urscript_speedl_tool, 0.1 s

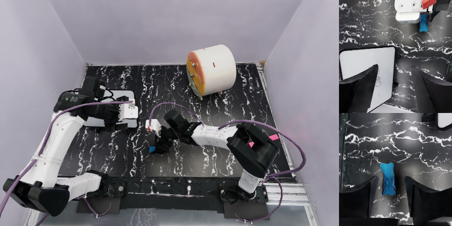R -78 809 301, -81 58 -4, 1 8 100, 53. L -194 637 344, 58 79 22, 2 26 -97, 67. Camera 865, -2 87 50, 100 2 0

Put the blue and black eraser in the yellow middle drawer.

speedl(in_tool([-0.013, -0.023, -0.004, -0.03, -0.05, -0.08]), a=5) # right
rq_move(97) # right
speedl(in_tool([0.000, 0.000, 0.000, 0.00, 0.00, 0.00]), a=5) # left
rq_move(56) # left
